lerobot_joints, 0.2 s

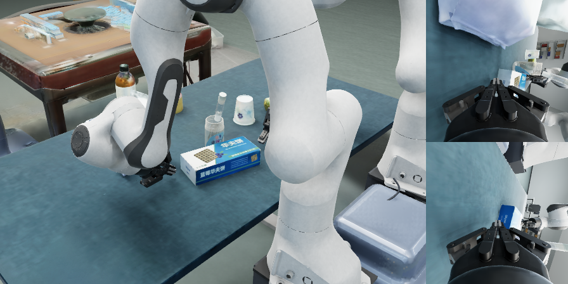R joints 3 21 -1 -146 79 121 57, 366 -66 39, -8 84 -53, -11 53 84, 2. L joints 9 24 11 -135 -63 117 25, 436 252 40, 5 -77 -63, 1 -63 78, 1. Camera -386 902 758, 61 -60 -52, -71 -71 0
{"right_j1.pos": 2.8, "right_j2.pos": 20.7, "right_j3.pos": -0.8, "right_j4.pos": -145.9, "right_j5.pos": 78.9, "right_j6.pos": 120.5, "right_j7.pos": 56.9, "right_grip.pos": 2, "left_j1.pos": 9.2, "left_j2.pos": 23.8, "left_j3.pos": 10.9, "left_j4.pos": -135.3, "left_j5.pos": -63.1, "left_j6.pos": 117.3, "left_j7.pos": 25.0, "left_grip.pos": 2}

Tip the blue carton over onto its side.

{"right_j1.pos": 3.5, "right_j2.pos": 20.9, "right_j3.pos": 0.1, "right_j4.pos": -146.4, "right_j5.pos": 81.3, "right_j6.pos": 121.4, "right_j7.pos": 56.3, "right_grip.pos": 1, "left_j1.pos": 8.9, "left_j2.pos": 23.8, "left_j3.pos": 10.5, "left_j4.pos": -135.7, "left_j5.pos": -63.4, "left_j6.pos": 117.7, "left_j7.pos": 25.4, "left_grip.pos": 1}
